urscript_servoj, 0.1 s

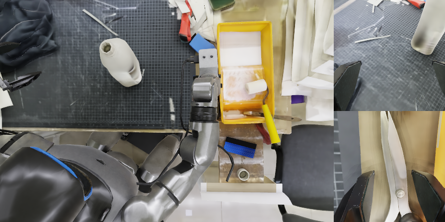R joints -73 -26 40 39 36 74 14, 369 -118 -8, 28 7 -96, 54 -84 9, 40. L joints 39 64 105 -36 -67 85 -51, 156 276 206, 74 -29 -61, -35 -94 2, 82. Camera 230 -93 698, -2 5 -100, 50 -86 -5
servoj([-1.2804, -0.4479, 0.6913, 0.6782, 0.6278, 1.2829, 0.2525]) # right
rq_move(129) # right
servoj([0.6834, 1.1255, 1.8307, -0.6332, -1.1725, 1.4755, -0.8891]) # left
rq_move(0) # left

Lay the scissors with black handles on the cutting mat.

servoj([-1.2348, -0.4943, 0.6846, 0.5493, 0.6490, 1.3319, 0.2427]) # right
rq_move(123) # right
